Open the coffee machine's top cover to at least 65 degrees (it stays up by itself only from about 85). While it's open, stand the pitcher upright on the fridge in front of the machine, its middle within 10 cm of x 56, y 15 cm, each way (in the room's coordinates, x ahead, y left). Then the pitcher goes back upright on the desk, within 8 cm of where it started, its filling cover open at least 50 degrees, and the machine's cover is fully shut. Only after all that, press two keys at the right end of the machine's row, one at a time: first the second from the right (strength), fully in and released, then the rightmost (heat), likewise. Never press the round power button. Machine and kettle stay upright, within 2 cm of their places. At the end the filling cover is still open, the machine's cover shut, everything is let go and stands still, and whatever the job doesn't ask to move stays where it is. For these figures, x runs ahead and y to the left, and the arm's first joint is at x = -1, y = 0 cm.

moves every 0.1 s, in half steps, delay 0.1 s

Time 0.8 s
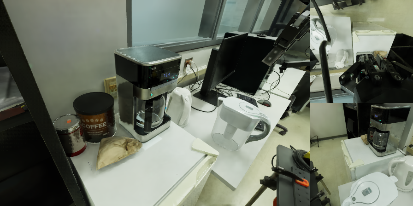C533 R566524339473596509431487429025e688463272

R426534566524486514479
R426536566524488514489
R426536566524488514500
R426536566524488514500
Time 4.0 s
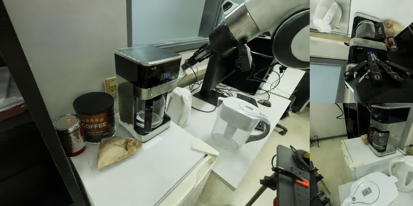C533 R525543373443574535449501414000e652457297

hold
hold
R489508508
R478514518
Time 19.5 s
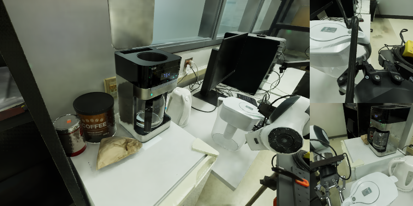C533 R637613374556553563575499434042e637466318

R515522538507502499500
R514514536507502499500
R510512529507502499500
R508510526505502498500
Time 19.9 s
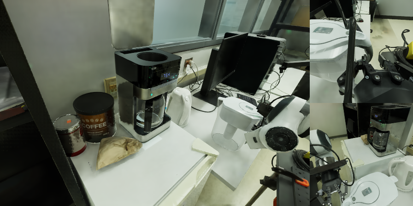C533 R641615378557552563575498434042e636467322

R506512525
R506512525
R509514527
R509514527
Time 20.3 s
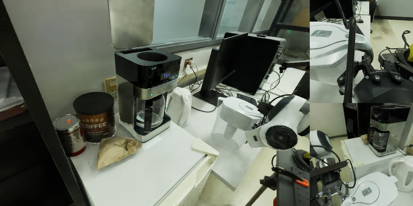C533 R642615380557551564575499434042e637467323

R507514521
R503514517
R500514513
R498514513
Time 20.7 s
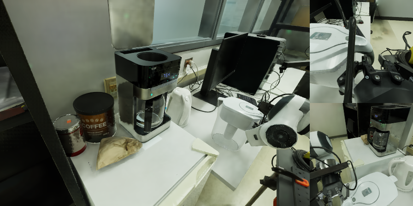C533 R643615381558551564575499434042e637468324

R498514513
R498514513
R497514510
R497512507
R498506504
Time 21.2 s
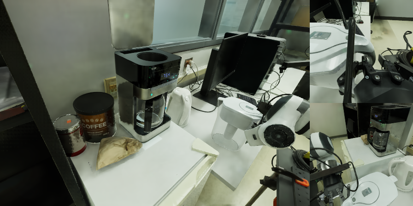C533 R643616382558551564574499433042e637469325

hold
R501496503
R500494500
R500494500
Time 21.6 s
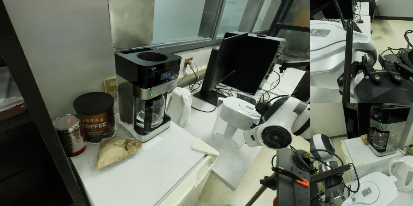C533 R643617383558551564574499433042e635470327

R499494497
R499494497
R499494497
R499494497
R499494497
R499494497
R499494497
R499496497
R499496497
R499496497
R499496497
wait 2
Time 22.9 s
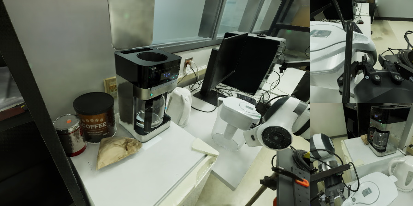C533 R643617383558550564574499433042e635470326

hold
hold
hold
hold
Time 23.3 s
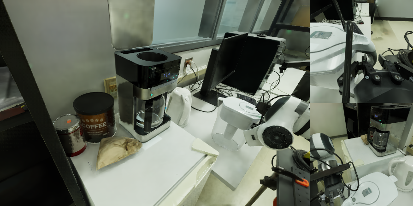C533 R643616383558550565575500433042e636469326

R501504498
R501504498499500502460
R501504498499500502460
R501504498499500502461
R500502500499500502471
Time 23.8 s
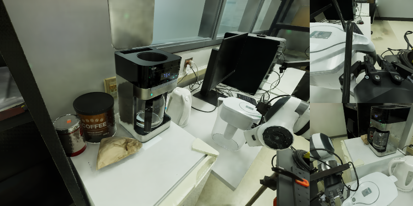C533 R643616383558550565575500433027e636469326

R500502500499500502475
R500502500499500502475
R500502500499500502475
hold
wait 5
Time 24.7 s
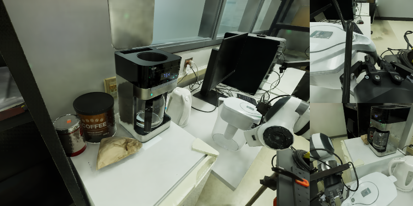C533 R643616383558550564575500433025e636469326

R499486502502500501490
R499470502502502501490
R499448502511508501490
R500428504521514499490
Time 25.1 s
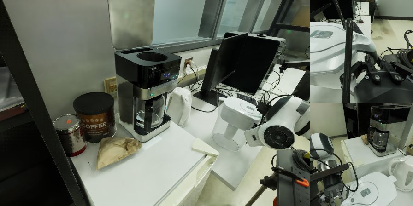C533 R643616382557551564574500433025e636469325

R501416507528518498490
R497410510531518495490
R497420512529512496490
R497432512525508494490
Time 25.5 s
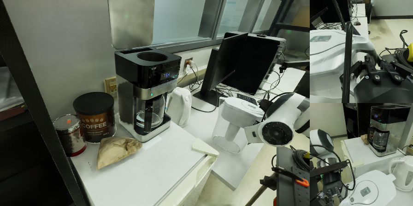C533 R643612381561549562570504428026e638467322

R498442513520506494490
R501448512519506493490
R501450512518506495490
R499450511518504495490
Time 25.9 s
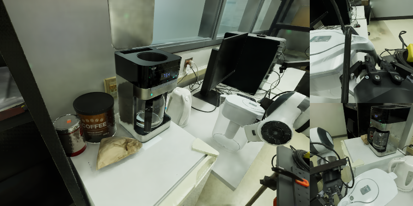C533 R643610381562547562568506427026e638466320

R499456511516504494490
R499464511513502495490
R503478508508502497490
R505490504
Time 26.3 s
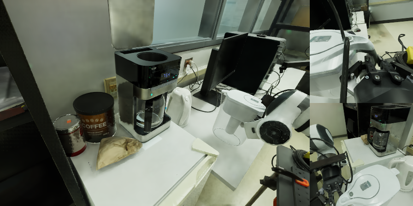C533 R642605383563542565568510427026e638465319

R506500501
R504504500
R504506500
R503506499
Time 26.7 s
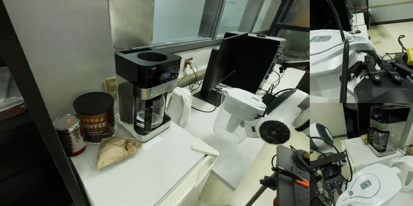C533 R643604383564541565568510427026e639465318

R502504501
R502504501
R502504501
R501504503
R488484492498498499490
R475464483499494497490
R450428469497490496490
R430392457498484495490
R414366447498480495490
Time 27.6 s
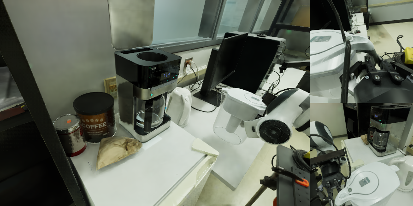C533 R640601380564542564568509427026e640463314

R410352443500476496490
R404358436500476496490
R402368432498476495490
R404400436498478495490
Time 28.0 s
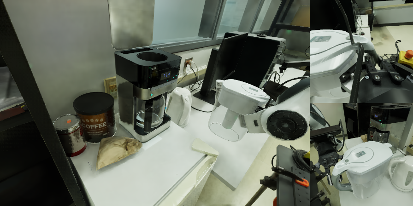C533 R627584372559541569573508432026e649458298

R406428441498480495490
R407448448498482495490
R425466466498488495490
R418476467497490496490
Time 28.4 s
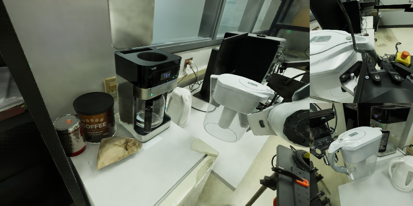C533 R615574362554540574579508439026e655457289

R410482465497490496490
R398488458497490496490
R408492465495490496490
R404496460495490496490
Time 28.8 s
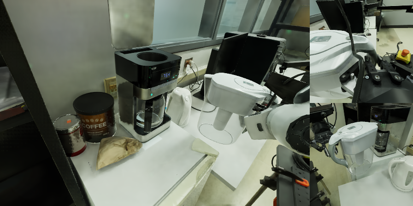C533 R605572356550540577581509443026e652457289

R401498457496492494490
R395498451498492495490
R406500459497492496490
R403502457496492498490
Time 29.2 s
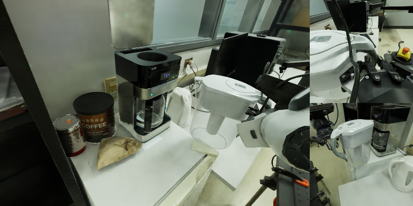C533 R597571351548540578584507446026e647458290

R402502455498494499490
R396500450498494499490
R410502456
R407504453498494499490
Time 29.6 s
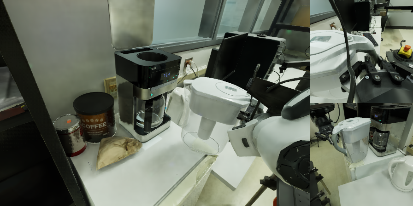C533 R585571344544540580586506449026e640460293

R405506452
R396504448500494500490
R410506456
R406512455500494500490
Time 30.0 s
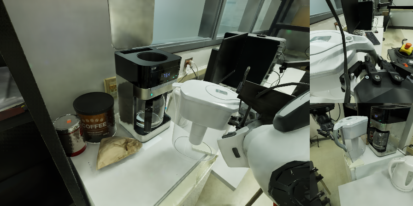C533 R576571338542540581587506451026e634462295

R405516457500494500490
R404518456500494500490
R416516466500494500490
R434530481
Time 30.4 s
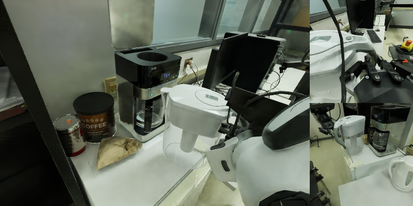C533 R568572331541541582588506453026e627465296

R448538493
R458542500
R463540502504496500490
R465534503504494497490
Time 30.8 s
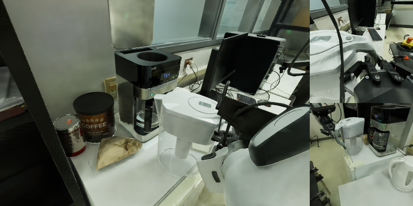C533 R564578329541542581588505453026e621469298

R467528504504492497490
R467524504502492496490
R467522504502490496490
R467520504500488496490
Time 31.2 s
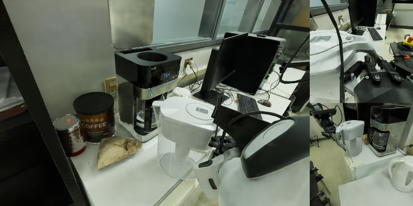C533 R564581329540541582589503454026e618471299

R467522504499486493490
R470522503499488493490
R471520504496490494490
R474520503496490494490
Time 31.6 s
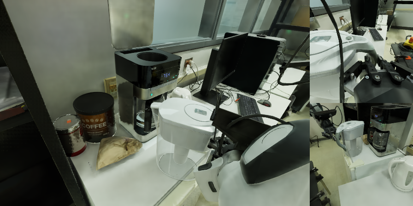C533 R563582329539540583590503456026e617471299

R474520503496490494490
R474520503496490494490
R474520503496490494490
R477520502496492494490
R480520499495494496490
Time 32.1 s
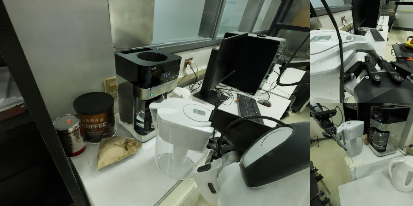C533 R562582330538539584591502458025e617472299

R486518498495498497490
R490514497
R495510497
R497504496
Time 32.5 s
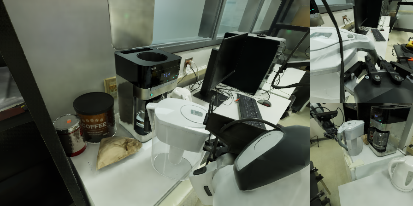C533 R560584330537539584592500460024e615473299

R501504498
R501504498
R503504499
R503504499499500502514
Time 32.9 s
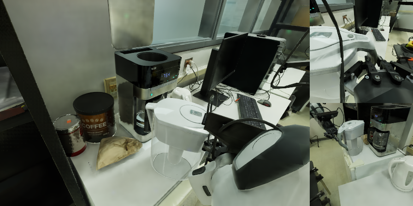C533 R559584330537540584592500460024e615473299

R503504499499500502510
R503504499499500502510
R504502500
R508500502
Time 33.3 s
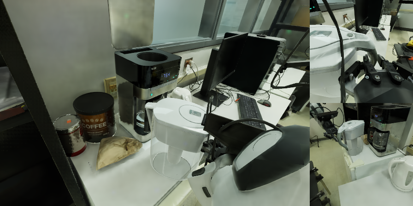C533 R559584329536541584592500461033e615473299

R508498502
R508498502
R508498502
R508498502
R508498502
R508498502
R507498495
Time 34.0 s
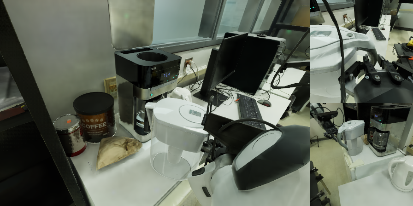C533 R559584329536541584592500460033e615473299

R505498489
R499498470
R493498454
R491498449
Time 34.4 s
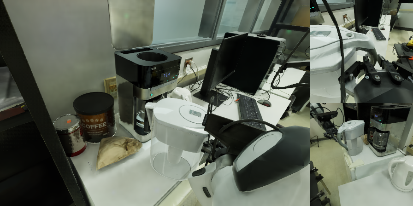C533 R559584328535540584592501461033e615473299

R486486442493496501500
R483476439484490501500
R484470450480488504500
R487464463478486505500
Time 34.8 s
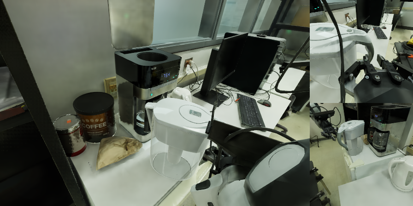C533 R557584322532543585593502464033e615472297

R496470480481490502500
R506478492487492498500
R511490496491496496500
R510498494491496496500
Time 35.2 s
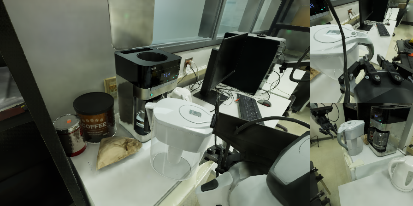C533 R555579319527548583595503468033e620469295

R508502493491498496500
R506500492493498497500
R505496494495498497500
R504496495
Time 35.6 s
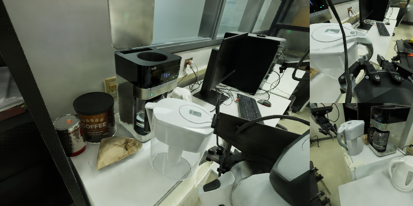C533 R556580319527550583595501468033e622468295

R502496496
hold
hold
hold
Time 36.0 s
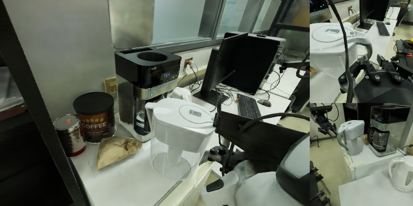C533 R556579318527550582595500469033e623467295

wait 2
R499518511500500500508
R499532520500498500508
R504534533501498498507
R504530542
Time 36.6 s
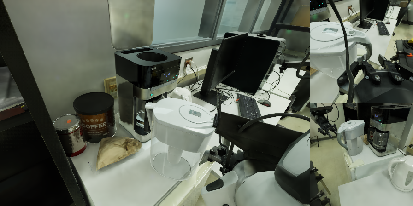C533 R557581319527551581595499469042e623467296

R498522537
R496514536
R493508532
R494506530504496502500
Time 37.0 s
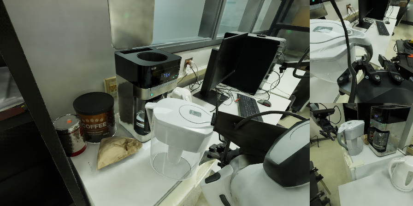C533 R559584324528551581595499468042e623467297

R494502526504496502500
R494500526504494502500
R494498526505494503500
R495496529505494503500
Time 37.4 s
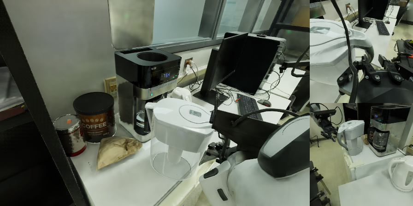C533 R559585326528552581595498468042e623467298

R496494531505494503500
R494494526504494502500
R493494519504494502500
R491494514504494500500
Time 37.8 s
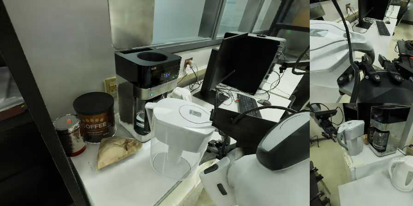C533 R560585328528552581595499468042e624467298

R490494511504494500500
R490494511504494500500
R490494511506496501500
R491496509504496502500
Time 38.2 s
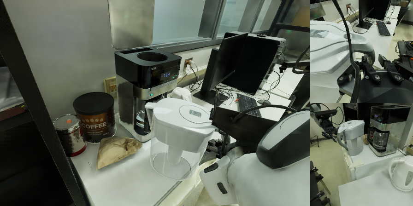C533 R560584329527551581595499469042e624467298

R495496506
hold
hold
hold
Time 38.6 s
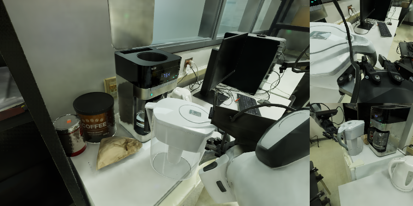C533 R559584330526551582595499470042e624467298

hold
hold
hold
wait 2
R500502500500500500460
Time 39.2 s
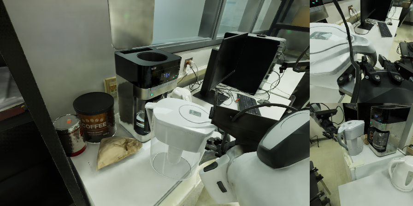C533 R559584330526550582595500470042e625467298

R500502500500500500460
R500502500500500500461
R501502498500500500470
R501500498500502500473
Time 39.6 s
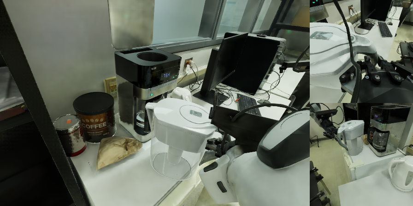C533 R559584330526551582596500471027e625467298

R501500498500502500473
R501500498500502500473
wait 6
R501484498502502501490
R501468498504504502490
R501448498511510505490
R503428499518516509490
R500416500523518511490
R493410501528518516490
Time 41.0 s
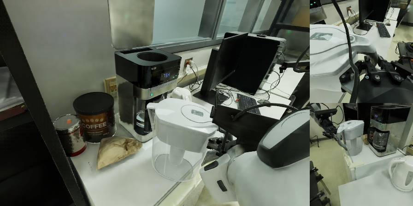C533 R561581330529548583594500466027e625467297

R488424501523514513490
R488438501518512513490
R489450504513508511490
R491458505511508510490
